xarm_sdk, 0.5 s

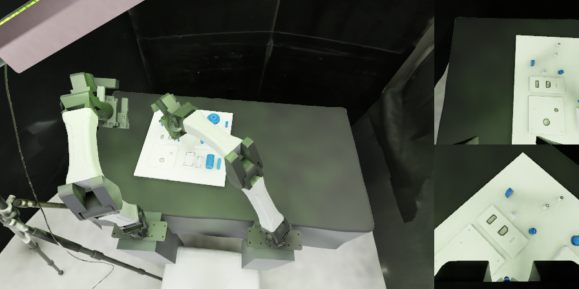R 350 146 111, 40 35 -85, 66 -75 1, 10. L 302 339 236, 55 0 -83, -1 -100 0, 74. Camera -170 -43 932, 52 3 -86, 6 -100 1
right.set_servo_cartesian([350.5, 145.7, 111.2, 179.6, -32.0, 41.6])
right.set_gripper_position(112)
left.set_servo_cartesian([302.2, 339.4, 236.2, -179.7, -33.6, -0.6])
left.set_gripper_position(850)

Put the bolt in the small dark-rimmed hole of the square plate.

right.set_servo_cartesian([324.5, 179.5, 82.7, 179.3, -29.9, 46.1])
right.set_gripper_position(0)
